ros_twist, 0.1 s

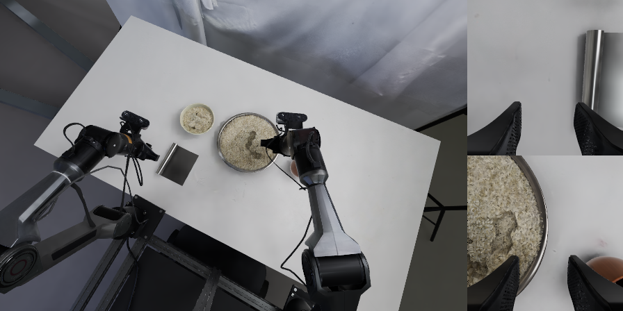R 434 -53 111, 24 9 -97, 35 -94 0, 36. L 225 355 114, 22 9 -97, 2 -100 -9, 37. Camera 168 -2 786, 24 12 -96, 44 -90 0

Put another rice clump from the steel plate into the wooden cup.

right_twist: {linear: {x: 0.035, y: 0.188, z: -0.046}, angular: {x: 0.06, y: -0.17, z: 0.00}}
right_gripper: {position: 0.042}
left_twist: {linear: {x: 0.000, y: 0.000, z: 0.000}, angular: {x: 0.00, y: 0.00, z: 0.00}}
left_gripper: {position: 0.038}
